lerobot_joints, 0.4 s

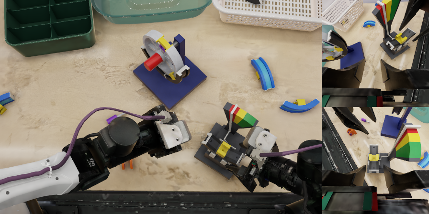R joints 22 16 16 -32 -31 -20, 144 -165 101, 48 74 -48, 84 -53 3, 60. L joints -58 80 30 30 2 16, 214 -27 111, 47 -81 -36, -88 -40 -24, 50. Camera -2 -2 848, 33 1 -94, 1 -100 -1
{"right_j1.pos": 21.6, "right_j2.pos": 16.2, "right_j3.pos": 15.7, "right_j4.pos": -32.2, "right_j5.pos": -30.5, "right_j6.pos": -20.2, "right_grip.pos": 70, "left_j1.pos": -57.6, "left_j2.pos": 80.4, "left_j3.pos": 29.8, "left_j4.pos": 30.0, "left_j5.pos": 2.1, "left_j6.pos": 16.2, "left_grip.pos": 58}

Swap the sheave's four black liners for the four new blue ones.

{"right_j1.pos": 21.6, "right_j2.pos": 16.2, "right_j3.pos": 15.5, "right_j4.pos": -32.2, "right_j5.pos": -30.5, "right_j6.pos": -20.1, "right_grip.pos": 65, "left_j1.pos": -57.6, "left_j2.pos": 80.3, "left_j3.pos": 29.8, "left_j4.pos": 30.0, "left_j5.pos": 2.1, "left_j6.pos": 16.2, "left_grip.pos": 59}
